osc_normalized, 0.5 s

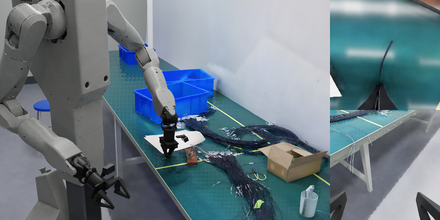R 452 -263 116, 93 -3 -37, -1 -100 3, 89. L 305 315 12, -4 -2 -100, 82 -57 -2, 2. Base. Camera 1238 -1206 915, -50 80 -34, 85 53 0

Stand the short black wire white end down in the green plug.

[0.000, 0.000, 0.000, 0.000, 0.000, 0.000, -0.98, -0.008, -0.040, 0.157, 0.018, -0.119, -0.078, 1.00, 0.000, 0.000, 0.000]
